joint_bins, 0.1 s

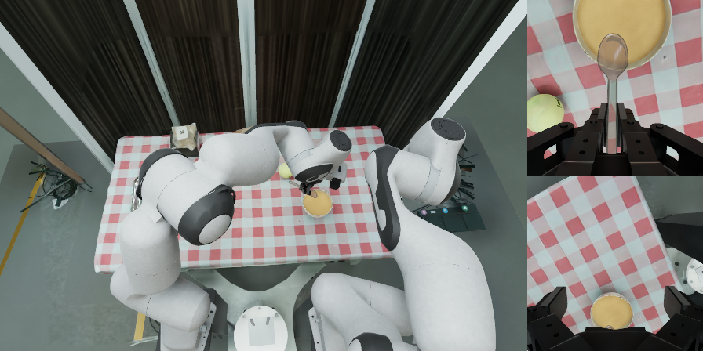R joints -12 -41 -8 -153 -4 112 49, 314 -365 323, 2 1 -100, -94 35 -2, 85. L joints -20 19 -27 -117 23 126 -6, 413 -133 151, 6 19 -98, -98 19 -2, 8. Camera -95 -7 1160, 47 2 -88, 4 -100 0

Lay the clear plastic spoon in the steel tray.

128 128 128 128 128 128 128 255 133 122 129 119 123 134 135 1
